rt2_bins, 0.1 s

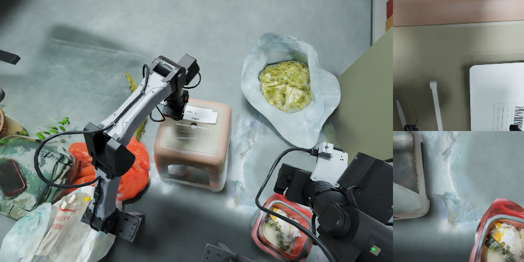R 277 -273 711, 48 0 -88, 1 -100 0, 94. L 426 115 541, 3 1 -100, 100 7 3, 47. Camera 127 -57 1199, 36 12 -93, 32 -95 0

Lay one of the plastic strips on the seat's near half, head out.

0 128 128 128 128 128 128 0 126 126 128 127 129 126 152
